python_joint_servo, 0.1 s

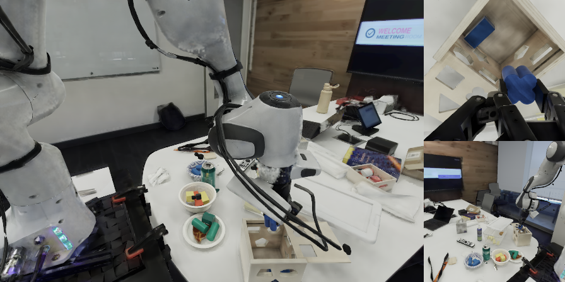R joints -32 25 6 -135 18 167 -58, 482 -237 200, 17 3 -98, -20 98 0, 35. Camera 133 -493 636, 46 76 -46, 85 -52 0
arm.servo_j([-0.560, 0.430, 0.096, -2.361, 0.320, 2.923, -1.005])
arm.gripper.move(0.035)

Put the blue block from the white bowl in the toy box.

arm.servo_j([-0.568, 0.439, 0.084, -2.331, 0.308, 2.880, -1.013])
arm.gripper.move(0.000)
